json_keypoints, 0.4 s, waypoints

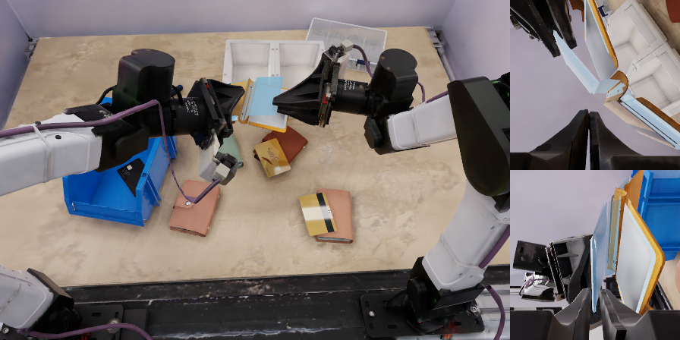R 327 -78 206, 24 97 0, 0 0 -100, 8. L 335 -3 216, 39 -83 -41, 4 46 -89, 0. Camera -119 -15 702, 53 -2 -85, -4 -100 0
{"right": {"points": [297.6, -194.9, 206.0, 326.7, -78.5, 220.2, 326.8, -78.5, 192.3]}, "left": {"points": [288.1, 96.2, 265.1, 334.9, 1.8, 206.8, 334.1, -7.4, 224.6]}}

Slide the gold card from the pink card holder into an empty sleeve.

{"right": {"points": [298.6, -194.8, 202.3, 328.2, -78.4, 213.3, 327.8, -78.5, 189.3]}, "left": {"points": [289.5, 94.9, 269.4, 338.1, -0.9, 215.0, 336.7, -9.7, 232.9]}}
